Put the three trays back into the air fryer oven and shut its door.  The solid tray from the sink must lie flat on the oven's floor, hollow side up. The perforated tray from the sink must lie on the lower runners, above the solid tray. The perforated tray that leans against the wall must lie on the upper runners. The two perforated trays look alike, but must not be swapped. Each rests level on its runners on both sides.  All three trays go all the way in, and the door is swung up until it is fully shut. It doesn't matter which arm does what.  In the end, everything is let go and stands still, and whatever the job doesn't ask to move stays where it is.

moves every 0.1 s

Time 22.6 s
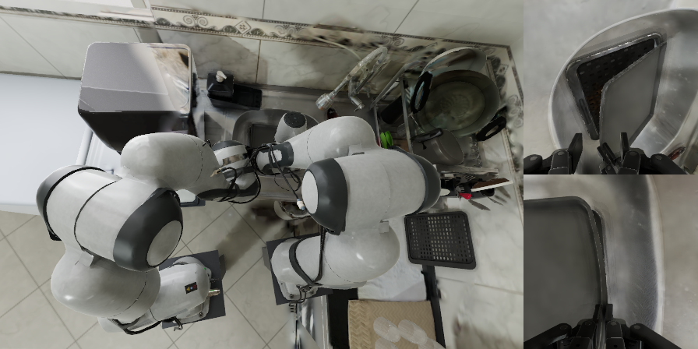C574 R541756337501600493494493400008e553597275 L514743337551578537511451587044e453600264

R500501496
R499502498
R499503500
R499503500
R499503500
R499503501
R499503501
R499503501
R499503501
R499503501
R499502501 L503505503500503498500
R499500502499500501492 L505510506500506496500
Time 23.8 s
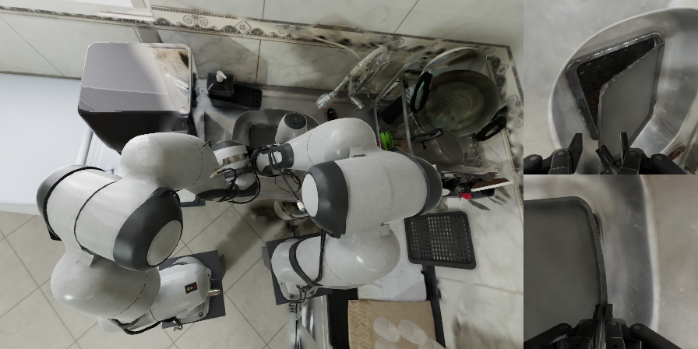C574 R541756336501600493494493400008e553596274 L514744337552578536513451586044e452601265

R499499503 L508515510500508494500
R499497504498500500492 L510519512499509492500
R499496505 L513523514499509492495
R499494505497500500492 L516525515499508491495
R500493506496500500492 L519525513499506493495
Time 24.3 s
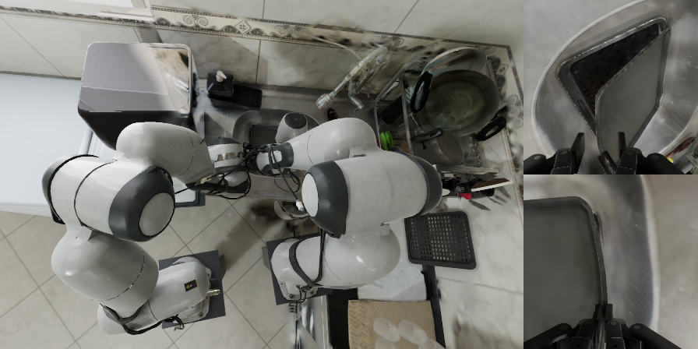C574 R541756337500600492494492400008e553596274 L517750341560574529520451585039e447607274

R500492506496500500492 L519524512500505494500
R500493506497500500492 L517521510500503496500
R500494505 L515518508501502498500
R500495504 L514516506
R500495504 L513514505
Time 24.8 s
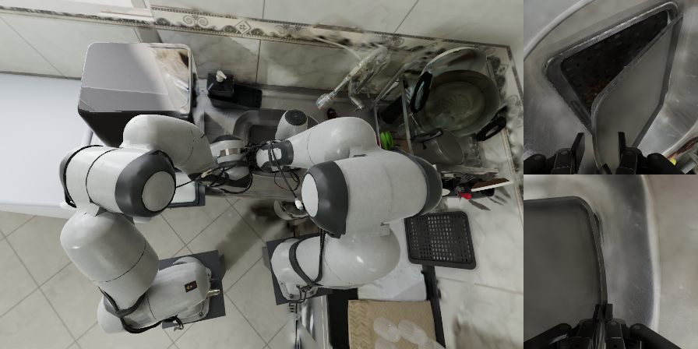C574 R540755337500600491494491401008e553596274 L523756343564572526519452585039e445614282

R500495504 L508510504
R501495504 L504507503
R501496503 L501505502
R501498502 L499504502
L499504501
